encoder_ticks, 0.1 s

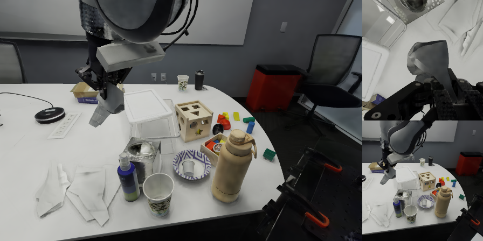R joints 31 27 -6 -107 -10 153 28, 659 300 332, 35 4 -94, -9 100 1, 14. Camera 231 451 530, 57 -60 -56, -70 -71 4
2404,2356,1975,834,1938,3794,2364,14

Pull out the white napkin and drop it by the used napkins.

2403,2444,1982,928,1953,3809,2382,0
